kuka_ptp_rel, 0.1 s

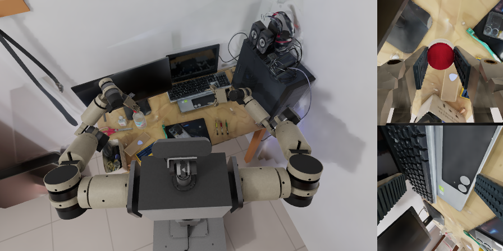R joints -30 82 38 -47 -109 -48 -97, 656 -159 93, 46 59 -66, -72 -20 -67, 75. L joints -146 -88 135 -97 -41 115 -26, 496 265 227, 23 -15 -96, -58 -82 -1, 30. Camera -188 -18 1236, 49 -1 -87, -5 -100 -2

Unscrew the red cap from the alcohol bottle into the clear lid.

R: GRIP(75.5)
L: PTP_REL {A1 -0.30, A2 -0.24, A3 -0.16, A4 0.93, A5 -0.36, A6 -0.08, A7 0.77}
L: GRIP(0.0)
